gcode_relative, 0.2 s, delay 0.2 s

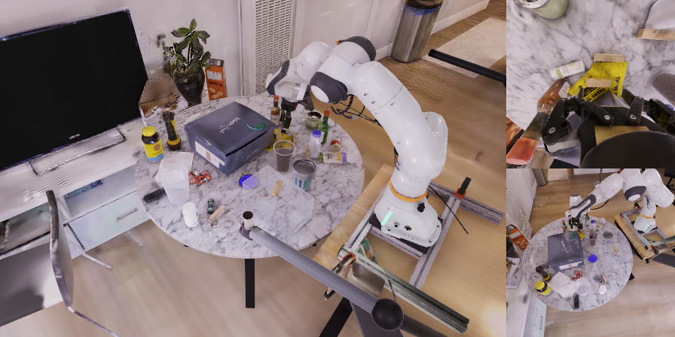R 627 -196 76, 13 12 -98, -64 77 1, 88. Camera -80 898 1074, 45 -55 -70, -78 -63 0

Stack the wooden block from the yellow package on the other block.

G91 G1 X0.2 Y-0.1 Z-1.2
